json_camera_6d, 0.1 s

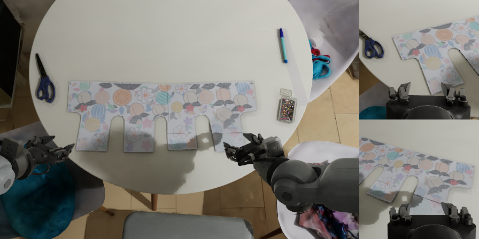R 163 59 1024, -29 -25 92, 91 -38 18, 67. L -346 65 1027, 25 -24 94, 93 34 -16, 67. Camera 1058, 0 -37 -93
{"right": {"position": [0.163, 0.059, 1.024], "rotation": [-0.309, -0.890, -0.336, 0.906, -0.383, 0.182], "gripper": 0.067}, "left": {"position": [-0.346, 0.065, 1.027], "rotation": [0.285, -0.909, -0.304, 0.925, 0.344, -0.161], "gripper": 0.067}}

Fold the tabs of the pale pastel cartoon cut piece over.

{"right": {"position": [0.144, 0.062, 1.026], "rotation": [-0.295, -0.900, -0.320, 0.913, -0.365, 0.184], "gripper": 0.067}, "left": {"position": [-0.344, 0.065, 1.030], "rotation": [0.269, -0.918, -0.293, 0.934, 0.322, -0.153], "gripper": 0.066}}
